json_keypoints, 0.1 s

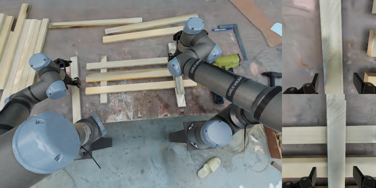R 428 -271 96, 0 0 -100, 0 -100 0, 71. L 341 380 57, 0 0 -100, 7 -100 0, 68. Camera -3 -24 895, 30 -1 -95, -8 -100 -1
{"right": {"points": [428.4, -271.2, 215.8, 428.2, -225.7, 95.8, 427.9, -316.5, 95.8]}, "left": {"points": [340.7, 379.8, 176.7, 344.3, 336.5, 56.5, 338.2, 424.2, 56.9]}}

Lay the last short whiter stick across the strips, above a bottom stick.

{"right": {"points": [428.4, -271.0, 215.9, 428.2, -225.6, 95.9, 427.9, -316.3, 95.8]}, "left": {"points": [335.9, 384.5, 173.5, 340.4, 340.5, 53.5, 331.1, 428.2, 53.4]}}
